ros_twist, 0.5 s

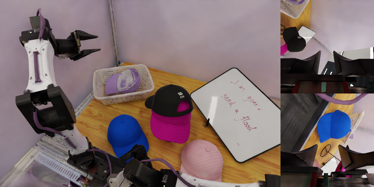R 93 102 97, 38 64 -67, 41 53 74, 80. L 331 401 416, 85 -40 -34, 50 44 74, 44. Camera -121 -4 732, 62 28 -73, 41 -91 -1

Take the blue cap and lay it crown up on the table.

right_twist: {linear: {x: 0.001, y: 0.001, z: -0.002}, angular: {x: -0.01, y: -0.01, z: -0.01}}
right_gripper: {position: 0.080}
left_twist: {linear: {x: 0.000, y: 0.000, z: 0.000}, angular: {x: 0.00, y: 0.00, z: 0.00}}
left_gripper: {position: 0.045}
